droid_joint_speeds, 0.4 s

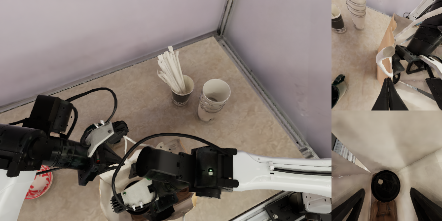R joints 58 106 92 -39 -16 -28, 217 40 184, 7 64 -77, 100 -1 9, 94. L joints -34 128 140 -93 46 45, 297 55 247, -31 -66 -69, -92 2 40, 2. Camera 153 -1 762, 39 -18 -90, -42 -91 0

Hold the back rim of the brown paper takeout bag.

[0.00, 0.00, 0.01, 0.00, -0.01, 0.00, 0.00, 0.01, -0.01, -0.01, 0.01, -0.01, 0.00, 1.00]
